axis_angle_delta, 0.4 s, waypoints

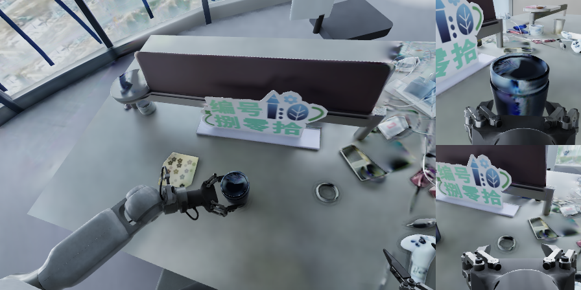R 289 -457 221, 76 30 -58, 38 -93 2, 89. L 366 -89 74, 47 -78 -41, -86 -52 0, 89. Camera 192 -167 704, 45 26 -86, 27 -95 -15

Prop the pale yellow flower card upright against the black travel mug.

left position: -4.5 12.7 5.6; rotation: 0.76 0.64 -0.07 0.3; gripper: 8.9
